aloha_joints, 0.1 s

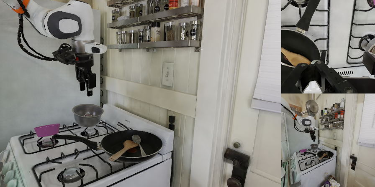R joints 7 -27 5 -147 12 128 5, 417 123 303, 12 17 -98, -1 98 17, 65. Camera 77 -629 456, 64 75 -19, 76 -65 4
[0.127, -0.469, 0.094, -2.563, 0.218, 2.239, 0.086, 0.75]

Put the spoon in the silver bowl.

[0.135, -0.406, -0.002, -2.587, 0.221, 2.345, -0.174, 0.32]
